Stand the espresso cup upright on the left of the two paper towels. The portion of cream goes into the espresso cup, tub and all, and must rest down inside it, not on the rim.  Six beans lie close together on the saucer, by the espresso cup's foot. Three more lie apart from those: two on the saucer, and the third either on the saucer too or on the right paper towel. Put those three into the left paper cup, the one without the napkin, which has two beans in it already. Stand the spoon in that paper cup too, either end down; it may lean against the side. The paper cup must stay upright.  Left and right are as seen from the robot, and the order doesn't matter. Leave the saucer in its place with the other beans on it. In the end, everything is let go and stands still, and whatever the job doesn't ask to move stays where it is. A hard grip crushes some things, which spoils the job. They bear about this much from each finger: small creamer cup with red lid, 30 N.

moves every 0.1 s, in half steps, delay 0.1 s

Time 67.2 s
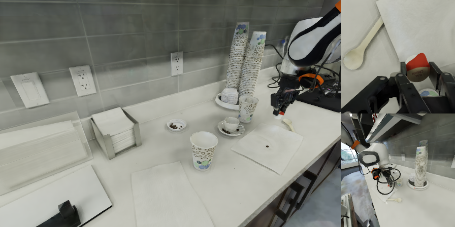C529 R612590407498600501408499461036e640455314

R430490507496506497500
R424494508496508497500
R441498510496508497500
R433500511494508497500
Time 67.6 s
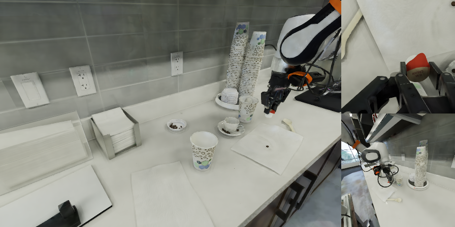C529 R602588407498600502408499461036e638456314

R427500512494508497500
R415500513494508497500
R407502512494508497500
R409504512494508497500
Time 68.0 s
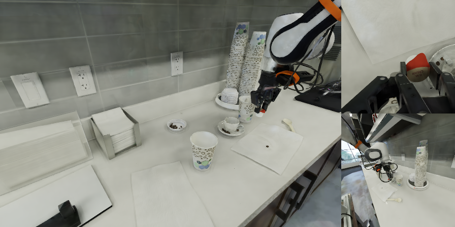C529 R591587407498600502407499462036e635456316

R413506511493508495500
R419508513493508495500
R427508512494508497500
R443508511494506497500
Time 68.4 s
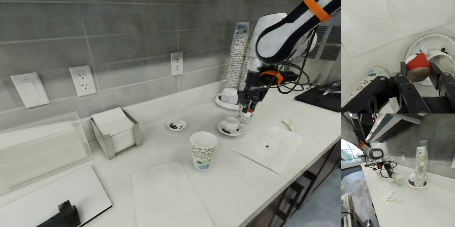C529 R579587407498600502407499464036e630457319

R453508510494506497500
R459508509494506497500
R461508509494508497500
R465508507494506497500
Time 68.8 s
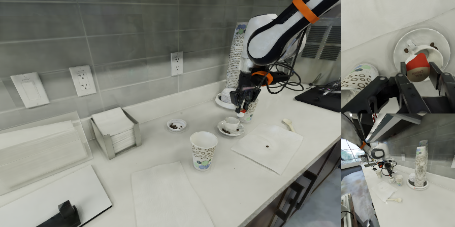C529 R572587408498600502407499464036e626458321

R469508506494506497500
R471510506494506497500
R471510506494506497500
R470510504494506497500
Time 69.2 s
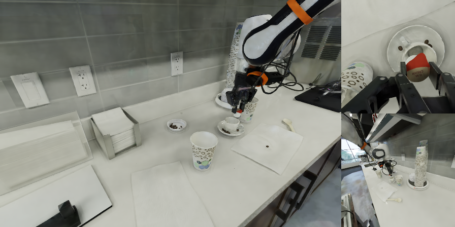C529 R569587408499600502407499464036e624459322

R472510504494506497500
R478510505494506497500
R484508504494506497500
R488506504494506499500
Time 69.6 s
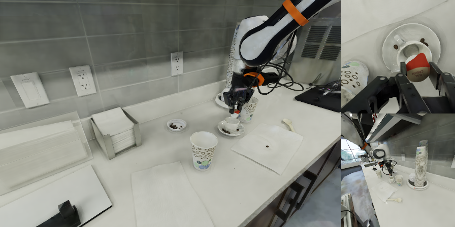C529 R567588408499600502406499465036e623460322

R490506503494506499500
R490506503494504499500
R493506505496504497500
R493504505
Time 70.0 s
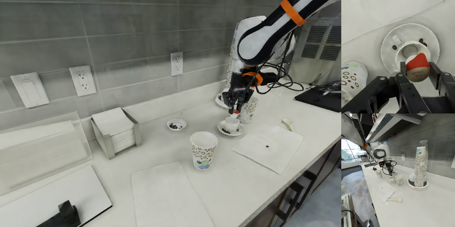C529 R566588408499600500406499466036e622460323

R496504503
hold
hold
R504498499
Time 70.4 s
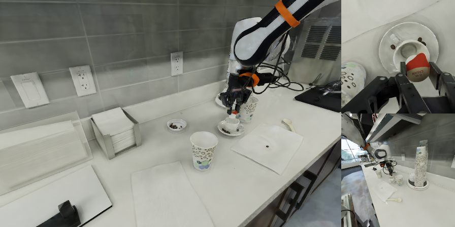C529 R565589409500600499406500467036e620461325

R504496499
R504496499
R504496499
R502496498
R502496498
R502496498
R502510498
R502522500
R502524500
R500532500
R500536502
R498536502
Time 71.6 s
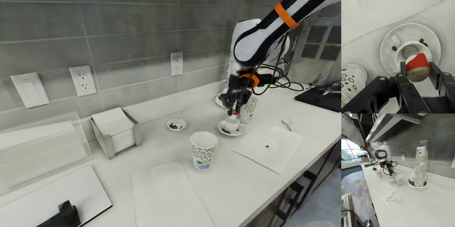C529 R566591408501600498405500467036e620462325

R497534504
R497532504
R495532505
R495532505
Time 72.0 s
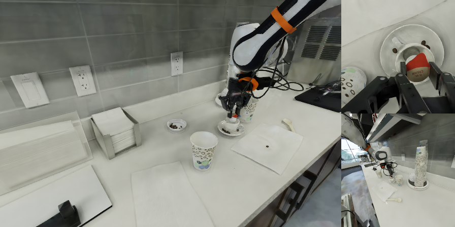C529 R566593408502600498405501468036e619462326

R497528504
R497522504
R497518504
R497514504
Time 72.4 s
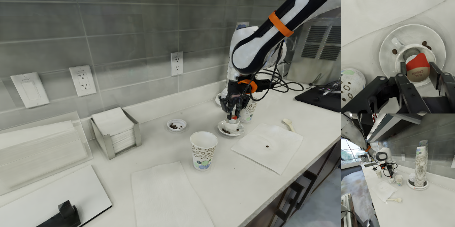C529 R566596409502600498405501468036e618463327

R497514504
R497514504
R498512502
R498510500
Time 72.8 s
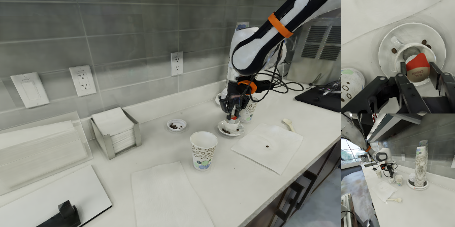C529 R565596409501600499405500468036e617463328

R500504500
hold
hold
hold
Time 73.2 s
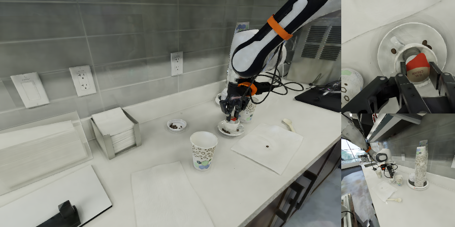C529 R565598409500600499406500467036e617464328

hold
hold
R500498500500500502540
R500496500500500502540
